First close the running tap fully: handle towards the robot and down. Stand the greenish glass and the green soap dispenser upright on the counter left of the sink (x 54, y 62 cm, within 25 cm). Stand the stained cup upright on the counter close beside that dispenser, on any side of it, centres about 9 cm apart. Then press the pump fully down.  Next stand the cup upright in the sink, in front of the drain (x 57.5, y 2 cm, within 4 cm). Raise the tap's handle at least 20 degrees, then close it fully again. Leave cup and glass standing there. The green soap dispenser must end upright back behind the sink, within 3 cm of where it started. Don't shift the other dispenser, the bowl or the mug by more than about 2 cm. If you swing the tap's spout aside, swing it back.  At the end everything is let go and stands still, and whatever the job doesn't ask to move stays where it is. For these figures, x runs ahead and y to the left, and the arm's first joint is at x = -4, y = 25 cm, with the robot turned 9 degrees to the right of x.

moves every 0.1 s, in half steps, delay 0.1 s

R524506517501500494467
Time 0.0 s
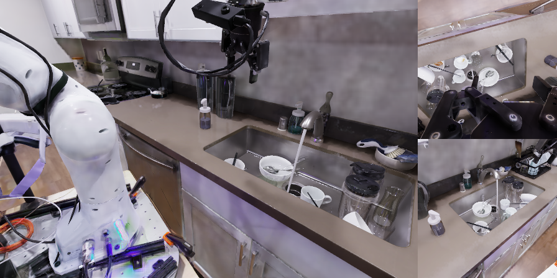C528 R523528389505596529447478582086e407467328

R551510534503500490467
R549512534503500490471
R560516543503500490481
R569516549504500487491
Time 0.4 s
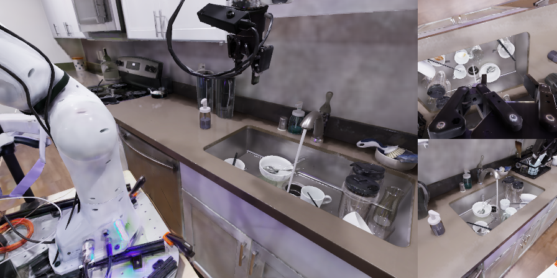C528 R529530392509595530447480582055e410466330

R580514558506500483500
R565510548504500487500
R569510549504498487500
R576508553504498485500
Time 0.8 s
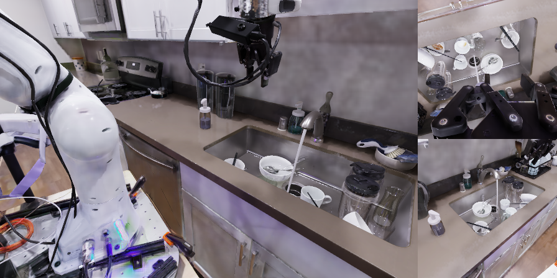C528 R538533398516594531446482582055e416464333

R584506559504498483500
R569506549504498485500
R573508551504498485500
R577508552504498485500
